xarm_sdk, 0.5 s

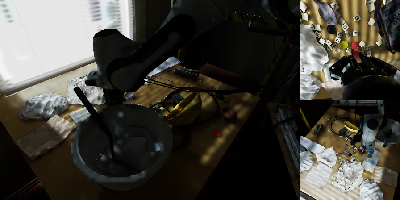R 731 22 16, 1 0 -100, -85 53 -1, 29. Camera 466 484 534, 20 -74 -64, -96 -28 2
arm.set_servo_cartesian([731.2, 22.4, 16.2, -179.5, 0.2, -121.8])
arm.set_gripper_position(283)

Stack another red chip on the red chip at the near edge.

arm.set_servo_cartesian([701.3, 21.4, 83.3, -179.9, -0.4, -124.1])
arm.set_gripper_position(0)
